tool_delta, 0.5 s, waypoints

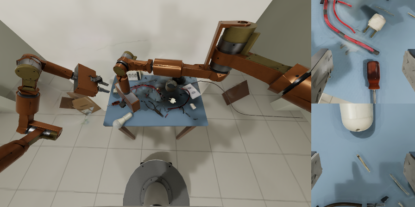R -156 544 268, -8 100 -5, -65 -2 76, 54. L -290 469 356, 54 82 19, 34 0 -94, 44. Base. Head 0 62. Camera 640, 0 88 47, 100 0 0

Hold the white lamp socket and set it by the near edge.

R537495504502502494499 L500500500500500500501 B500500501 E500500
